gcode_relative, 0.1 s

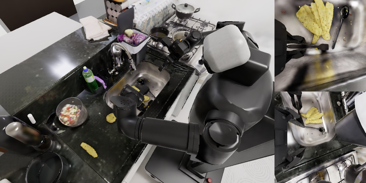R 385 -282 62, 33 -9 -94, -27 -96 0, 92. L 378 10 -144, -15 -29 -94, -99 12 12, 16. Camera 125 451 822, 33 -48 -81, -83 -56 -1

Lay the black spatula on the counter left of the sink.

T1 G91 G1 X0.0 Y0.0 Z0.0 A0.0 B0.0 C0.0 S92.4
T2 G91 G1 X0.7 Y0.0 Z6.3 A0.0 B0.0 C0.0 S0.0
